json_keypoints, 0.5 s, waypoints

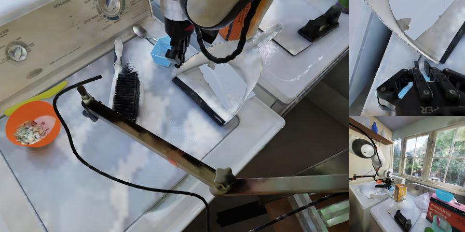R 424 -479 25, -2 5 -100, 63 78 3, 16. Camera 566 -62 533, -13 -44 -89, -96 28 0
{"arm": {"points": [426.2, -484.3, 144.8, 413.1, -492.8, 24.5, 435.6, -464.7, 25.4]}}

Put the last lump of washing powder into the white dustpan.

{"arm": {"points": [425.1, -482.1, 143.2, 413.0, -494.2, 23.0, 436.4, -466.2, 23.4]}}
